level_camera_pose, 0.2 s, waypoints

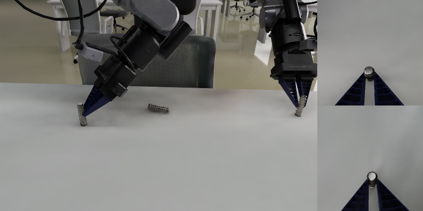R -176 290 513, -68 63 -36, -47 0 88, 16. L 369 293 564, -2 63 -78, -100 0 3, 16. Camera 327, 0 47 88, 100 -1 0
R456572378432563464453500588016 L592573391498563422400500503016

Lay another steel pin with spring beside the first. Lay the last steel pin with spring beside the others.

R455572377437572470456500590011 L592573390495571430400500507011
